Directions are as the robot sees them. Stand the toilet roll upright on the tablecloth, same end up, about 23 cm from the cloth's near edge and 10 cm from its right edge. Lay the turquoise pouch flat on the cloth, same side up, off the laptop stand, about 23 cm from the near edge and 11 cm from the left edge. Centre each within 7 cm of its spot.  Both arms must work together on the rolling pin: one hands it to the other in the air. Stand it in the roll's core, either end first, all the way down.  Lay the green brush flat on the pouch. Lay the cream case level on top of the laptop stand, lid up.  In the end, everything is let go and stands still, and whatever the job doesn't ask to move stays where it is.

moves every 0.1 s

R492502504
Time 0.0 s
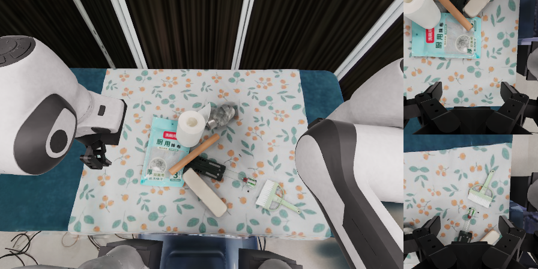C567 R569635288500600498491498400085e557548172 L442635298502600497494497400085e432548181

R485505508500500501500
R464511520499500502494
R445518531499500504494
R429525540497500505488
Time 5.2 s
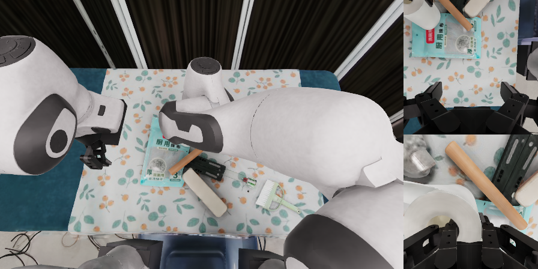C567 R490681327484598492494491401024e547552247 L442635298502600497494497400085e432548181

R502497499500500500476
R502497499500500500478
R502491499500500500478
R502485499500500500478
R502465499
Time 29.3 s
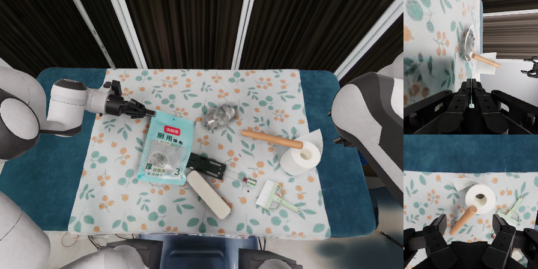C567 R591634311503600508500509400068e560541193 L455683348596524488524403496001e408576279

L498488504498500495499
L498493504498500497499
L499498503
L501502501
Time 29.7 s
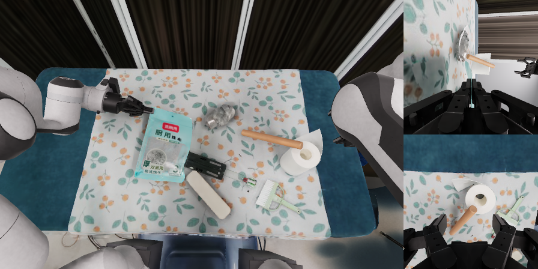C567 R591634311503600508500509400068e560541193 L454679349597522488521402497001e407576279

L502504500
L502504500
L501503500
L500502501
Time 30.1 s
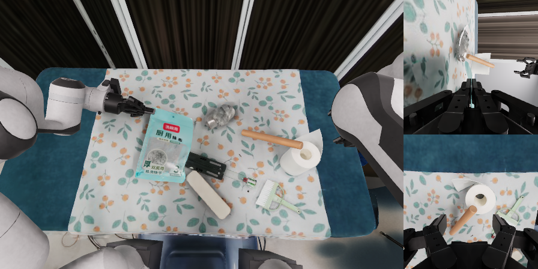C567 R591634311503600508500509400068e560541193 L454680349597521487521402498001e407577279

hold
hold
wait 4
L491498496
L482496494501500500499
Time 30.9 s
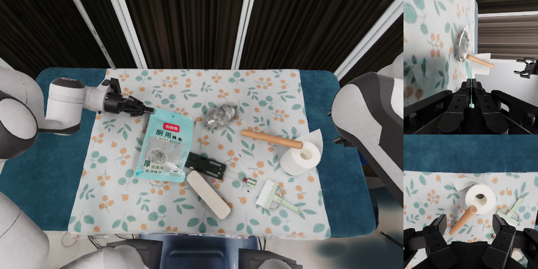C567 R591634311503600508500509400068e560541193 L454680350597521487520402498001e407577279

L459492488502499500499
L437489482
L419492476504500501499
L410494472505500501499
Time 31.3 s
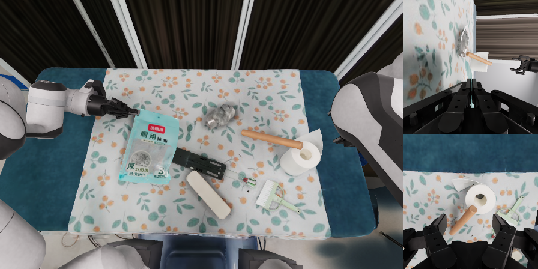C567 R591634311503600508500509400068e560541193 L437678346598519490519402498001e401578277

L410500471506500502499
L413507472505501501499
L420517475505502502499
L426526479505502502499
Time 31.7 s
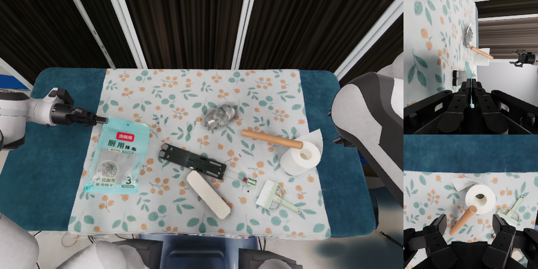C567 R591634311503600508500509400068e560541193 L410678337598521493521402495001e392580272

L443534485505503504499
L459538489504503507499
L477539493504503510499
L488538496503503514499
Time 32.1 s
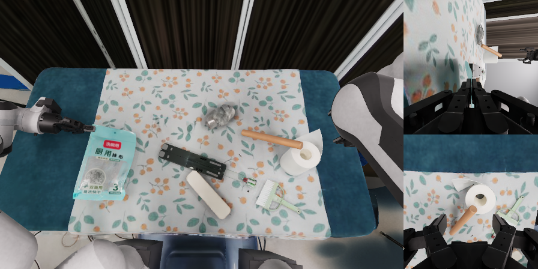C567 R591634311503600509500509400068e560541193 L397688334596526495526404493001e386587272

L495534498503503515499
L497530497503503516499
L499525495503503514499
L498523493503503512498
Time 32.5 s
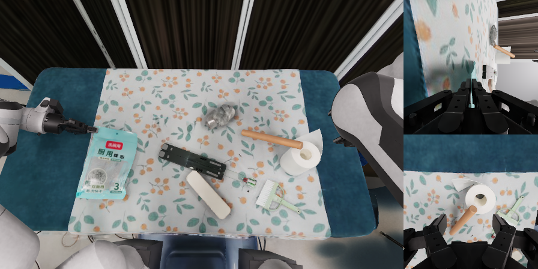C567 R591634311503600509500509400068e560541193 L397695336594535495534406492003e388587274

L498517491503503510497
L497513490502503509497
L497511489502503508516
L497510489502503508515
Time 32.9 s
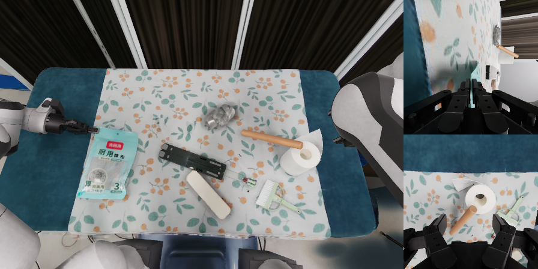C567 R591634311503600509500509400068e560541193 L397697336593537495536407492008e388587274

L497509489502503507515
L498506489502503506506
L500500491501502504500
L500497494
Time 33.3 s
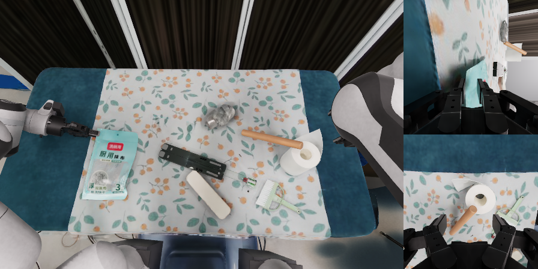C567 R591634311503600509500509400068e560541193 L396700334591542493541409490019e389586274

L500495497
L500497499
hold
hold
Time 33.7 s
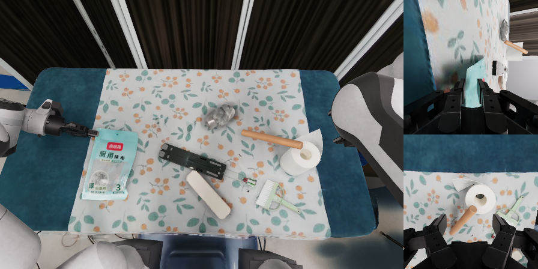C567 R591634311503600509500509400068e560541193 L396698333590543493542410489019e390584274

L500503501
L500502501
L500502502
L500502502
L500502502
L500502502
L500502502
L499502502
L499501502
L499501502
L499500502
L499500503
L499500503
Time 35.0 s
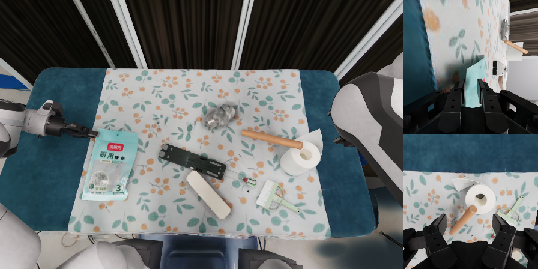C567 R591634311503600509500509400068e560541193 L396699333590543493542410490019e390584274

L499500502
hold
hold
hold
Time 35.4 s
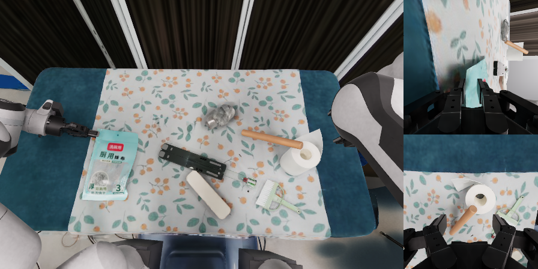C567 R591634311502600509500509400068e560541193 L396699334590543493542410489019e390585274

hold
L501498500
R501501501500500504500 L497497500
R503501502499500507500 L493496500
R507501506498499517500 L482494501
R509501512498498526500 L472492500
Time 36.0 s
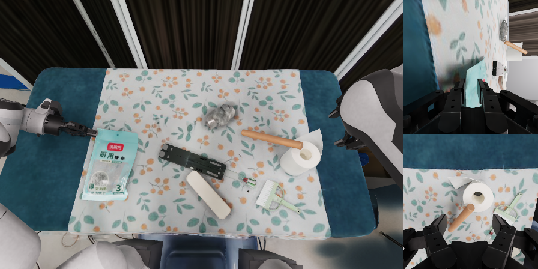C567 R591634309494600507499507400068e562541194 L394698334590542494541410489019e389585274

R514501519497498533494 L467481499
R519503526496498535494 L467472498
R522506531495497535491 L482456497499502501500
R523509535495497535500 L498444497499504503500
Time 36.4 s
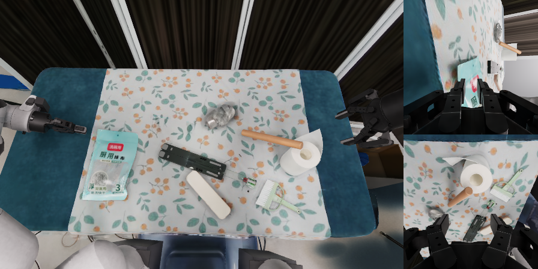C567 R594632309458591505498504400060e568541204 L386690335591541495540409487019e388584272

R522511536495497532494 L529449494502510507500
R522512535495497529500 L555458491505515510500
R520512531496497522500 L579472487508519512505
R518511526498498516500 L592485483511522514505
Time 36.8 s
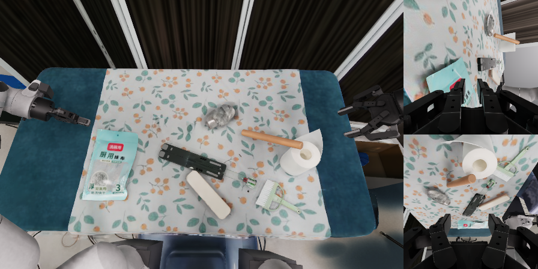C567 R597633314434575499500498400056e573543224 L399678337587547484542413475021e396574270

R514509522500499509500 L595492478512523514507
R511506518501500505500 L593493475513523514500
R508503515502500503500 L588492473514523513505
R507502513502500503500 L584492474515522512500
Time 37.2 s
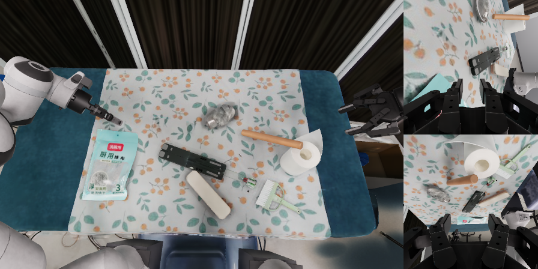C567 R599634316431572497501497400056e574545231 L429677336576558471542422454027e412562268

R507503512502500502500 L581492474516522511505
R507504512502501502500 L580492475517522510500
R507506510 L579493476518523509505
R505506508 L578494476518523508500
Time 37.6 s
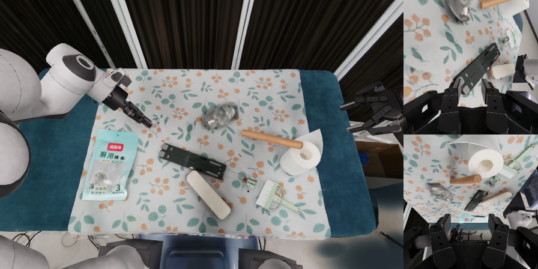C567 R600634318430571499500499400056e575545232 L457674334565568465534434433032e425555263

R502505505 L576494477518523507505
R500502503 L575495479519523506500
L574495480519523504505
R499497499 L573495482519523503500
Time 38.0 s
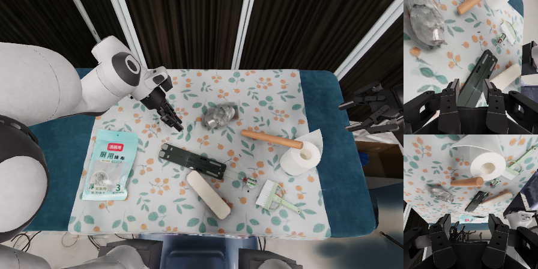C567 R600635319429571498501498400056e576547235 L485672331554576464517448416037e435552259

R499496498 L573496483519522501505
R499497498 L573496484519522500500
R499498498 L573496486518522498505
R498498498 L573495488518522497500
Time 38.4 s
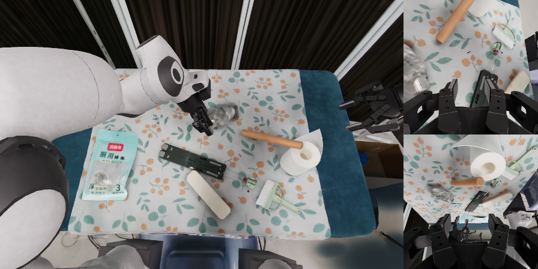C567 R601635319429571498501498400056e576547235 L511670327548581466495463407042e443551258

R498498498 L575495492517523495505
R498498498 L577497495516523494500
R498498498 L579500497515523493505
R498498498 L581503499515523492500
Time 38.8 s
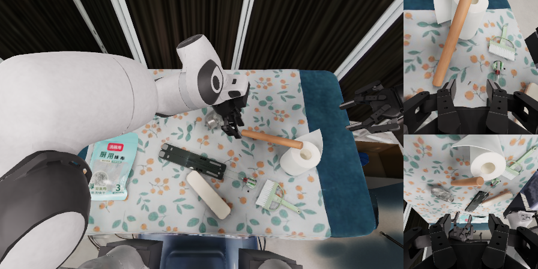C567 R601635319429571498501499400056e576547235 L536666324546583468471480406047e449553259

R498499498 L582505500515523491500
R498499498 L582506501514523490500
R498500498 L567514502511519492500
R498501498 L552521503509515494500
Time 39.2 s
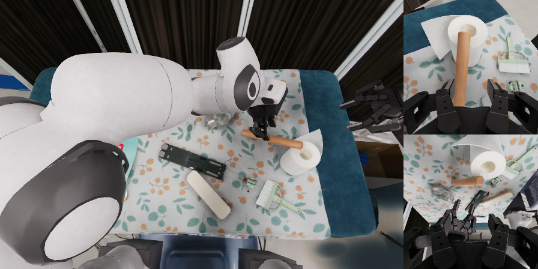C567 R600634319429571499501499400056e575546234 L559666322547582468450495413048e456559266

R499501498 L529525505506509497500
L513525505504505498500
L503518505503502500500
L499511504503501500500
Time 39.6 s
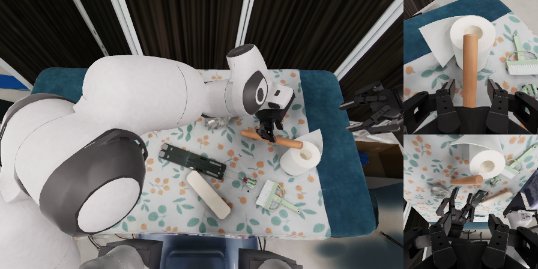C567 R600634318429570499501499400056e575546234 L565672323548582468446498416048e459565271

L498505503503501501500
L498503502503501501500
L498503501503501501500
L497503501503501501500
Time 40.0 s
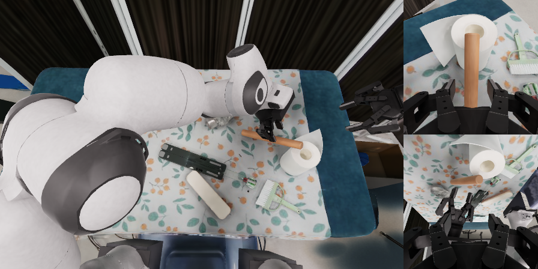C567 R600634318429570499501498400056e575546234 L565672324548582468446499416048e459565271

L498503500
L498503499
L498503498
L498503497
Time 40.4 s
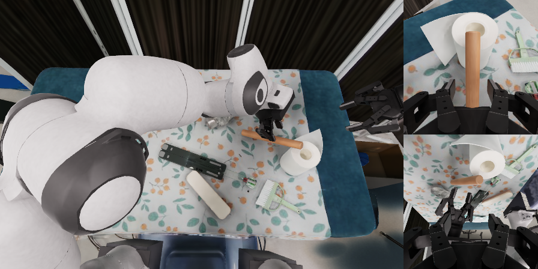C567 R600634318429570499500499400056e575546234 L565673324547583469445500416048e460565271

L498502497
L499501498
hold
hold
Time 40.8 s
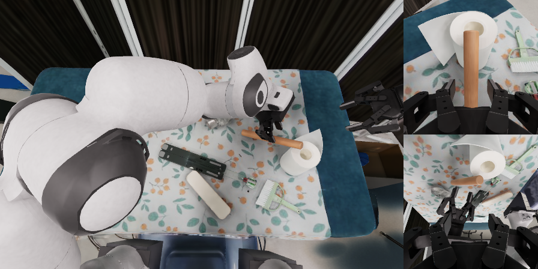C567 R600635319429571499500499400056e575546234 L565674324547583470445500416048e460565271

L499498500
L498498500
L499498500
L499498500
L499498500
L499498500
L499498499
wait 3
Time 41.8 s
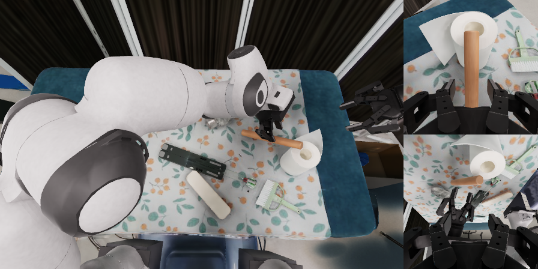C567 R600635318429571499500499400056e575546234 L565673324547583470445501416048e460565271

hold
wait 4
L500504501
L500508501
L499519502
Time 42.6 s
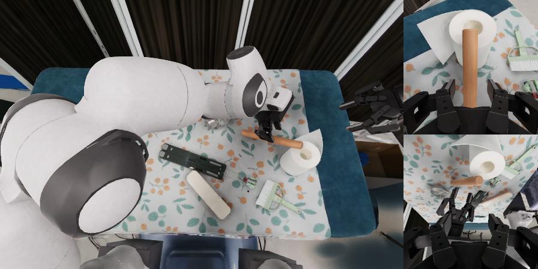C567 R600635318429571498501498400056e575546234 L564674323547583470445500416048e460565271

L500529502
L502535503
L505539503
L507534504
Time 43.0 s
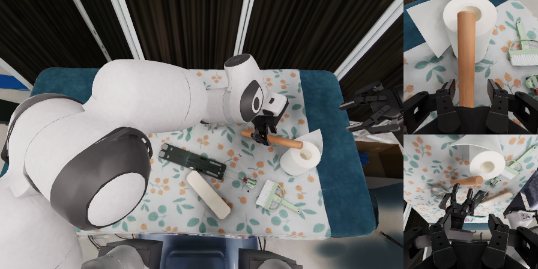C567 R600635318429571498501498400056e575546234 L562680323546584470446500416048e460566272

L508527504
L508517505
L508510506
L508506506
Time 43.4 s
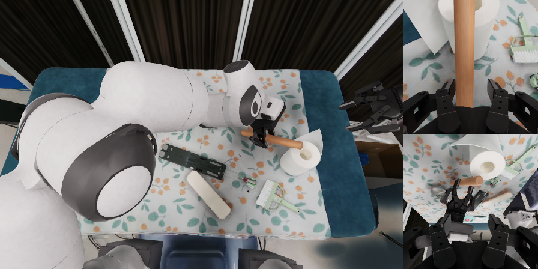C567 R600635318429571499501498400056e575546234 L562686322546584470446499416048e461569274

L509505506
L508505506
L507505505
L505504503499501499460
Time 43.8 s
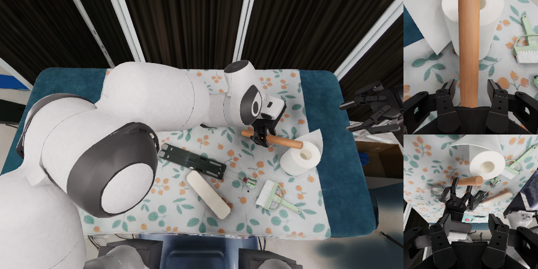C567 R600635318429571499501499400056e575546234 L563687324547583470445500416048e462570275

L503502502499501499460
L501499500499501500460
L500497499499501500468
L499497498499501500475
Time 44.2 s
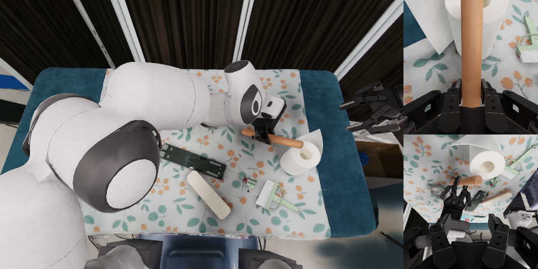C567 R600635318429571499501499400056e575546234 L564688325547583470445501416025e462572276

L499497497499500500475
R491504505500500503500 L499492497499500500475
R481508509500500505500 L499488498
R462515519500500511500 L498469498
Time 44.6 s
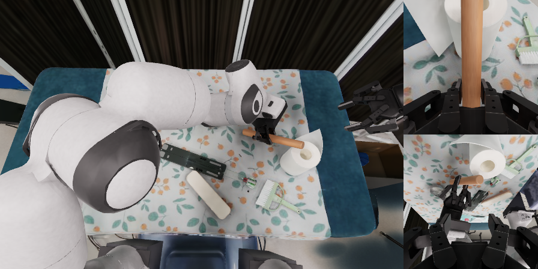C567 R599635319429571498501498400056e575546234 L565687324547582469445500417025e462572276

R445522528501501516500 L497452499
R448524528501501516500 L489442500500492501490
R459524524500501514500 L482439501500483501490
R478518517501502509500 L470452501500471501490
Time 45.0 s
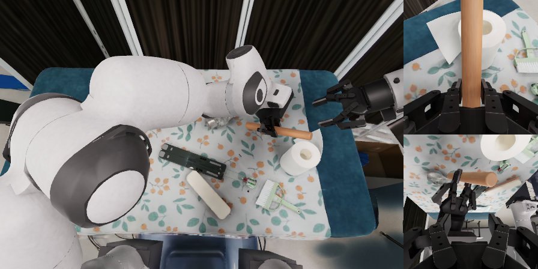C567 R583639324421562496503497400056e574547238 L566672327551582472451501413025e459566271

R491511513502503507500 L460467498499463501490
R498506510503503505500 L455482496499460502490
R499503509503503505500 L454490494499461503490
R499503508503502504500 L461493493499469503490
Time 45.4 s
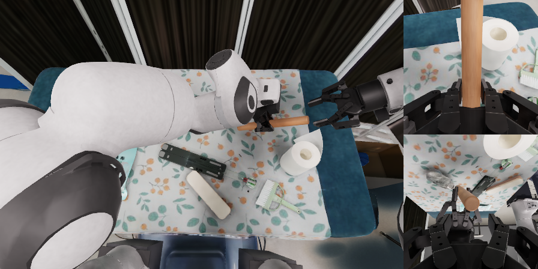C567 R582641325420560496503497400056e574548240 L558666329558581490483500401025e456556262

R499503508503502504500 L468493493500477502490
R500504506502502504500 L476493494500485501490
R501505504502501503500 L481495496500490501490
R502505502 L484496497500492501490
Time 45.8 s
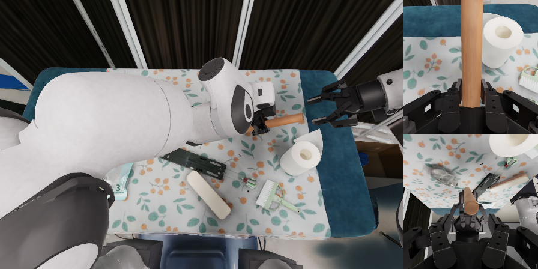C567 R582641327418558499500499400056e574549241 L554665328558582497495500400025e455553257

R501503501 L486497497500493501490
L487497497500494501490
R499497501 L488496497500494501490
R499496501 L489496496500496501490
